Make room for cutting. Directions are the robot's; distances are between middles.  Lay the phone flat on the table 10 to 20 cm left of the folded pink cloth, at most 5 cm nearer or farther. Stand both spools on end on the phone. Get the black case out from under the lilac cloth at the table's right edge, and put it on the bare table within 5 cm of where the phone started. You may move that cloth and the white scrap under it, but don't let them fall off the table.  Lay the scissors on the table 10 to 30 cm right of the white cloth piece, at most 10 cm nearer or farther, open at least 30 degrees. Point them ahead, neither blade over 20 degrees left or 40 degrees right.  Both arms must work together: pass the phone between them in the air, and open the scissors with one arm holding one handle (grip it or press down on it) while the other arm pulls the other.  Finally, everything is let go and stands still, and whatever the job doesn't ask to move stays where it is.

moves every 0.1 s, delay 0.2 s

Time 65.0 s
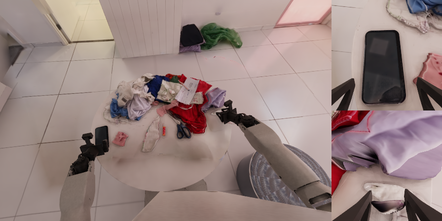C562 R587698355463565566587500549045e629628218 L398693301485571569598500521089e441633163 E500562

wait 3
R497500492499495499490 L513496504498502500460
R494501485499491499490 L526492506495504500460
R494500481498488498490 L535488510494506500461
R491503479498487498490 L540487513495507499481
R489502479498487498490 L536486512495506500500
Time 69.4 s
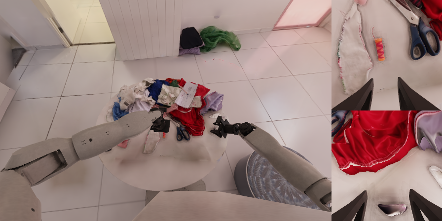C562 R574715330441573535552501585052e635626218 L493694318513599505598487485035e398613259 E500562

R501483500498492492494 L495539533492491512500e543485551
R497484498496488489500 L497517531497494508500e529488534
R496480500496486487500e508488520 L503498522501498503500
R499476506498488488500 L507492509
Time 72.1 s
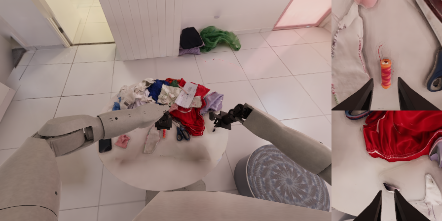C562 R573699327467594505515500599017e643615234 L493714326500600491600500498035e413609277 E500562

L500509499
L500503502
L501503502
L501504502
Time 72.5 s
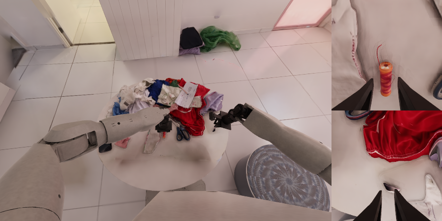C562 R573699327467594505515500599017e643615234 L493719324500600490600500498035e415613274 E500562

L500506501
L500506500e504506495
L500504500e503506494
L501503497500501500473
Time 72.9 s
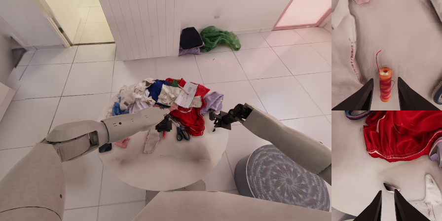C562 R573699327467594505515500599017e643615234 L493720325500600491600500498035e416614274 E500562

L501499500500501500473
L500497503501501500485
L501497503501501500491
L500497503501501500490
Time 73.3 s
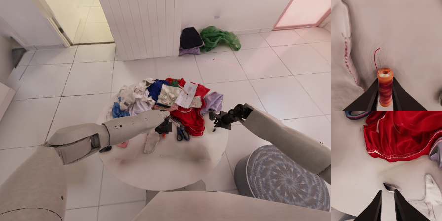C562 R573699327467594505515500599017e643615234 L493723323499600490600500497018e417616272 E500562

L500497503500500500490
L500497502
L501497502
hold
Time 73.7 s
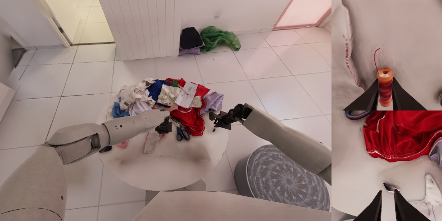C562 R573699327467594505515500599017e643615234 L493723323499600491600500497018e417616272 E500562

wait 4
R497499500500496498500 L500485500504500500490
R495498500501491496500 L500472500507500500490
R491497500502487494500 L495463501512501498490
R489494504504486494500 L481463504515501499490
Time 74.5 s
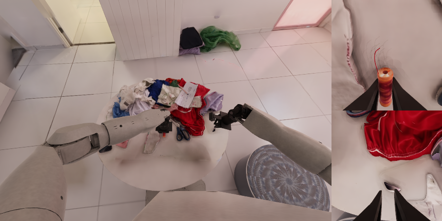C562 R574700326468595505514500599017e643615234 L493722324499600492600501497018e416616272 E500562

R489494504503489496500 L478473502512500500490
R489495503502489496500 L470486499511500499490
R490497501502487494500 L464495499514501498490
R490496501502489495500 L469497496512501497490
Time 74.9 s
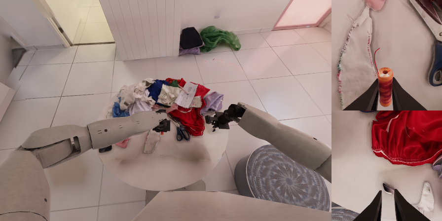C562 R570700326476597502494496600017e642614239 L489707325501599511600499495018e403610268 E500562

R488495503503489496500 L461502491510501499490
R489496502503486495500 L460502492512501498490
R491497501502488495500 L466499494511501498490
R489495502502489496500 L462499494511501499490
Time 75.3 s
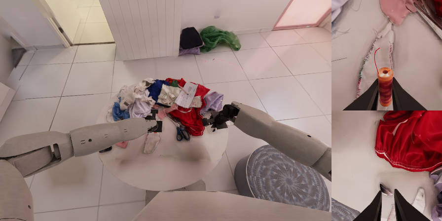C562 R568700326483599502477494597017e640613243 L478705327507595530600496492018e392605260 E500562

R489495503503487495500 L462498496514502498490e474491465
R490496502502488495500 L467499494512501498490e478494466
R489496501502488495500 L463503488511501498490
R489496502503487495500 L460501491512501498490
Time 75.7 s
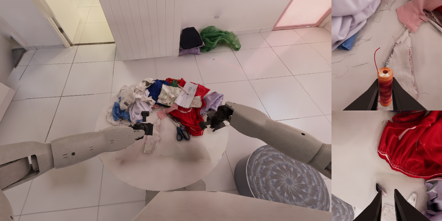C562 R565699326490600502461494592017e639613247 L466704327511588546599494489018e382601251 E500562

R490496501502489495500 L465499494511501498490
R489496501502489495500 L464499495511501498490
R489496502503486494500 L463499495513502498490
R489496501502488496500 L467500494511501499490e488492475
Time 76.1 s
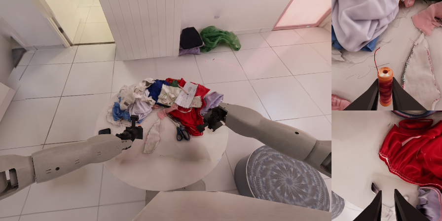C562 R562699325496600504448495585017e637613250 L454704325514580559599492486018e375597241 E500562

R488496501502488496500 L463503491511501499490e489493474
R490497502503487495500 L461502489512502497490
R491498501502489495500 L465500492511501498490
R488499500502488496500 L462500494511500500490
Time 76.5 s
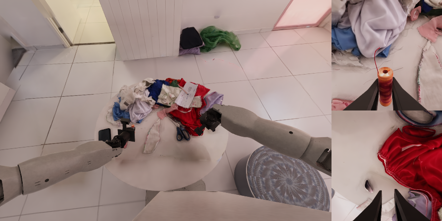C562 R558699326504600507432497573017e635612254 L443702325521565573598490481018e370594232 E500562

R488500500502486497500 L463499495513502498490
R489500500502488498500 L469499495511502498490
R489502500502487498500 L466502492511502499490
R488505500502485498500 L463499494513502498490
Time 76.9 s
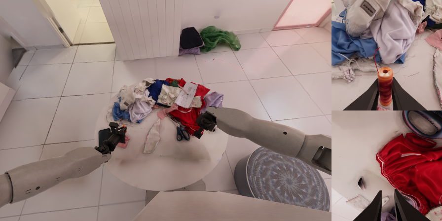C562 R555699325508599511420500560017e633612257 L429700326524550583597490478018e367592227 E500562

R488505499502487500500 L467500494511501499490
R488505499502488500500 L466500493511501499490e501505486
R489506500502486500500 L465498494513502497490e503509485
R490505500502488500500 L468500492512502498490
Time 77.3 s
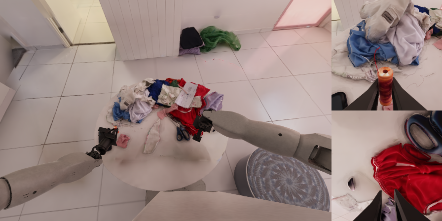C562 R551701324507599515410500544017e631612258 L416700324526535590596492475018e367592224 E500562

R489506500502487500500 L462508488510501499490
R487507500502484500500 L467507491511502498490
R490506499501488499500 L477504495509501498490e514526476
R489506499502487499500 L477514496506500499490e519533474
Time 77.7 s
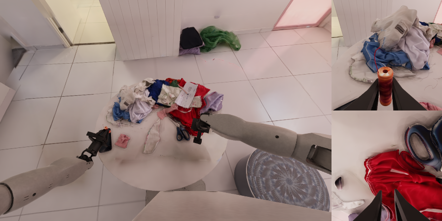C562 R547704324504598519404499526017e631612259 L403699324531518594595494470018e368596220 E500562

R486508500502483500500 L477524490505501499490e525539475
R490506500501488500500 L481527487e523534478
R492505500501490500500 L483531485e523531483
R491505501502488500500e496502501 L490530487
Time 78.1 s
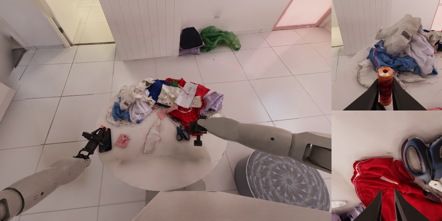C562 R543708322501598521400499506017e629613261 L396700327532508594595495468018e373604215 E500562

R491505501502488500500e495502501 L494524492
R493503498501494500500 L498510499
R493504498501493500500 Le508508492
R493506498501490499500 L502498501e507507489
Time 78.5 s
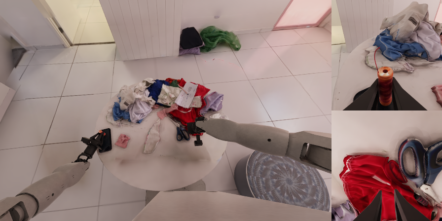C562 R540709324497597524400499492017e628613262 L391710322531509595595495469018e380614212 E500562

R492506497500490499500 L500500496
R492504499501492500500 L505508489
R494500503501495500500 L505506492
R496500503501495500500 Le507507490
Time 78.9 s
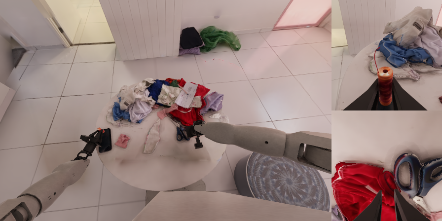C562 R538713321496597523402500482017e627613262 L389707326530507595595496471018e382616210 E500562

R495502501501493500500e497504496 L498496503e509508488
R494504499501492500500e496506495
R496503498500496500500 L503504494
R497502496 L501501497
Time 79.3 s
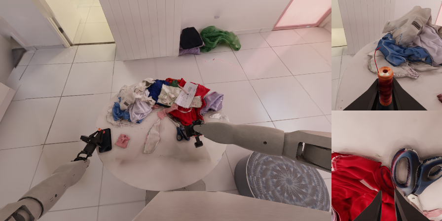C562 R536713323493596526404501472017e626613263 L390708325530507595595495470018e384618208 E500562

R499501498 L498496502
L498496503
L498497502
L500498501
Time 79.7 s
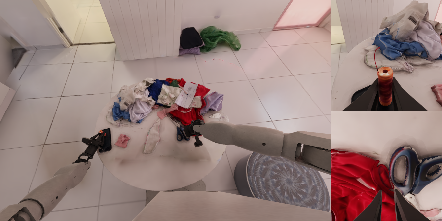C562 R535713323492596526405501470017e626614263 L391710323531509595595495469018e384618207 E500562

hold
hold
hold
hold
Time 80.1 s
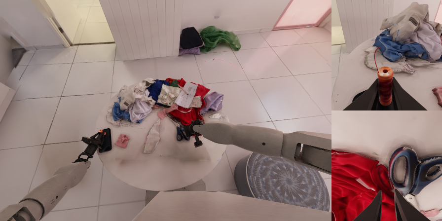C562 R535713323492596526405501470017e625615263 L391710323531509595595495469018e385618207 E500562

hold
L499502500
L500505500
L501504500
L501503500e511509494
L500500500
L500500500500500500490
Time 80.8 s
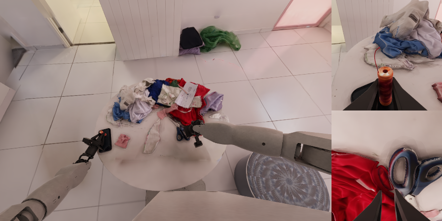C562 R535713323492596526405501470017e625615263 L391711323532509594595495468018e386620207 E500562

L504504495
L500501498
L499498500500500500535
L499498500500500500535e495496503
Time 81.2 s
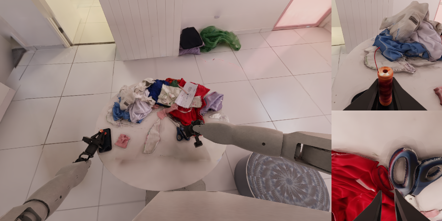C562 R535713323492596526405501470017e625615263 L391711324532508594595495468018e388622206 E500562

L500498500500500500526e495496503
L499499500500500500506
L497496503
L498496503
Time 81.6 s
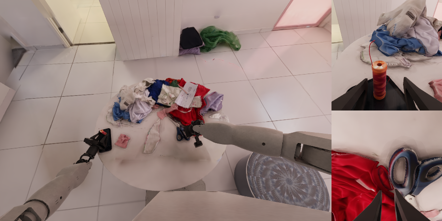C562 R535713323492596526405501470017e625615263 L393713322533510594594494467051e388621206 E500562

hold
hold
hold
L497497490
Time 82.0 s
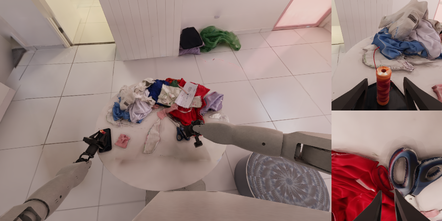C562 R535713323492596526405501470017e625615263 L392712324532509594595495468051e387621206 E500562

L494496480
L492495475498501502500
L493498475497501503500e494492475
L493496481498501503500e498495476
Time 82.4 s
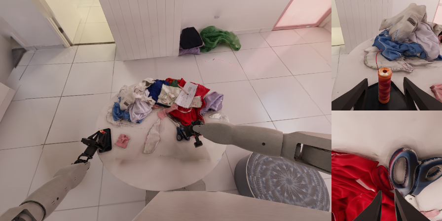C562 R535713323492596526405501470017e625615263 L391710320532508594595495468051e386619204 E500562

L495497484498500501500
L504500479494503502500
L501495478493504505500
L495493485495503505500e489484485
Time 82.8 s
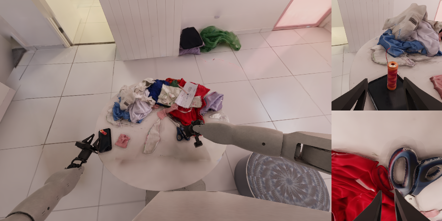C562 R535713323492596526405501470017e625615263 L387707315532511594595498468051e383616198 E500562

L493496494498501503500e498496490
L499500498
L509505495
L507503496
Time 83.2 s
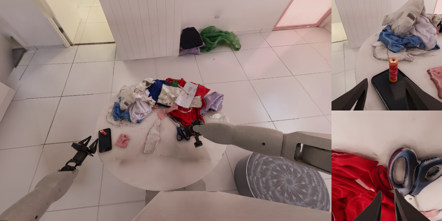C562 R535713323492596526405501470017e625615263 L383705311533517593594502466051e379611193 E500562

L503501498
L502500498
hold
hold
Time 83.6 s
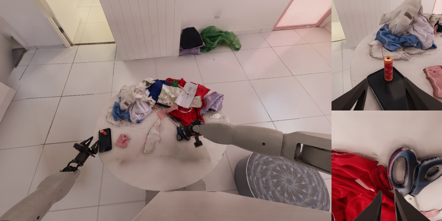C562 R535713323492596526405501470017e625615263 L386706311534517592594501466051e380611193 E500562

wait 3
R501500496500503500500
R501502492500506500500
R501503489500508500500
R500503488500508500500
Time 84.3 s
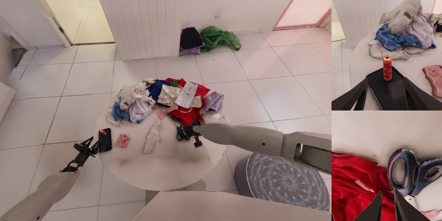C562 R535714322493596525404500471017e625615262 L386706310534518592594501465051e380611193 E500562

R500500494500505501500
R500499496500505501500
R501499496501506500500
R501499496501506500500
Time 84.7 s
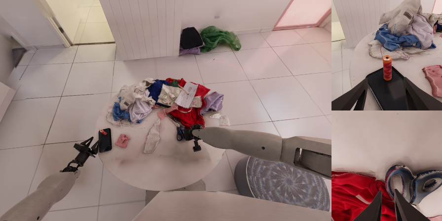C562 R535716318495597525402501479018e625617259 L386706310534518592594501465051e380611193 E500562

R500501492500505500500
R500501493500505500500
R500500495500505500500
R500498497500503501500
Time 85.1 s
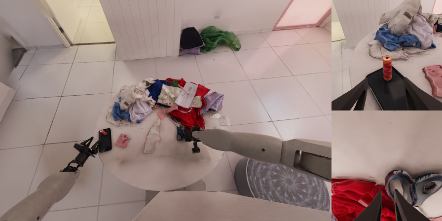C562 R536717316497596526401500486018e625619257 L386706310534518592594501465051e380611193 E500562

R500497500
R500496502
R501497503
R501497503
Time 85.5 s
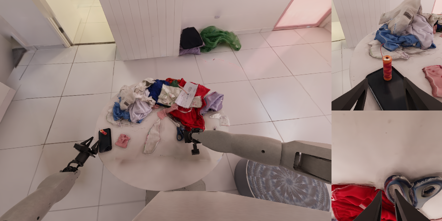C562 R536717314497597526401500489018e625619256 L386706310534518592594501465051e380611193 E500562

R501497502
R500498502
R500498501
hold
hold
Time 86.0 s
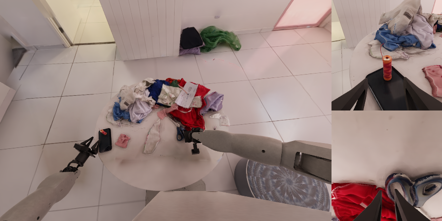C562 R536717315497596526401500490018e625619256 L386706310534518592594501465051e380611193 E500562

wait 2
R500502500
R500504499
R500505499500501499500
R500506498
R498506497
R499506498
R500506499
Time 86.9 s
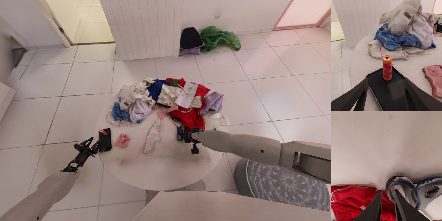C562 R536719315498596526400500491018e625620256 L386706310534518592594501465051e380611193 E500562

R500506499
R499506499
R500507498
R500507498
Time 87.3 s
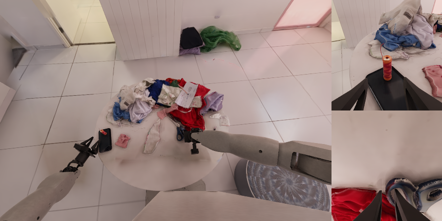C562 R536720315498596527400500492018e624620256 L386706310534518592594501465051e380611193 E500562

R501507497
R501508496
R501505496499499499482
R502503495499499499482
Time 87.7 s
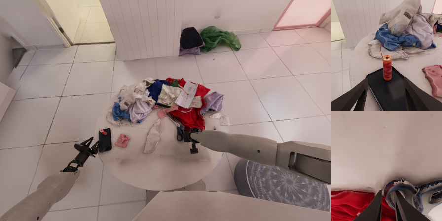C562 R535722316498596527400500492018e623621256 L386706310534518592594501465051e380611193 E500562

R500500500500500500490
R500500500500500500490
R500500499500500500490
hold
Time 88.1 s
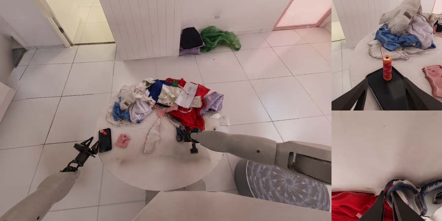C562 R535722317498596528400500492011e623621256 L386706310534518592594501465051e380611193 E500562

R503494496
R505487493
R509479490
R513476488
R515475487
R515475489
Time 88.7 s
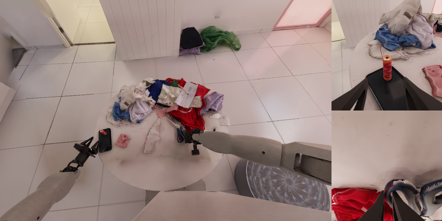C562 R537718313497596527400499491011e626619255 L386706310534518592594501465051e380611193 E500562

R509484495
R504493499
R499498500
R499498500
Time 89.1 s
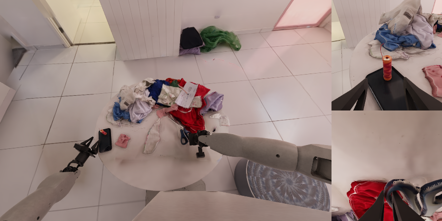C562 R541711309497596526400500491011e633615252 L386706310534518592594501465051e380611193 E500562

R498498501
R498498500
R498498500
hold
hold
